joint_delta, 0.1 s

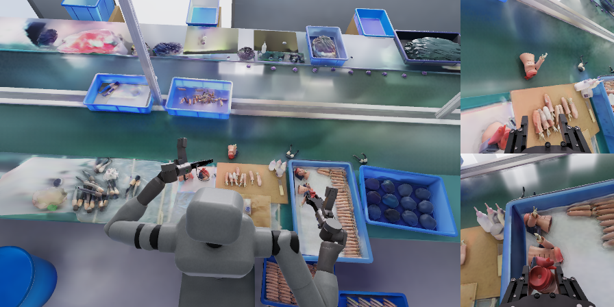R joints -63 28 54 -128 58 34 13, 292 -460 124, 81 3 -59, -9 -98 -18, 37. L joints -16 44 27 -121 -111 36 42, 444 84 147, 56 -60 -57, -18 -76 62, 45. Camera -167 -36 1328, 49 0 -87, 5 -100 2

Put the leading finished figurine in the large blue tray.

R500494471522479467502463 L500500500500500500500501
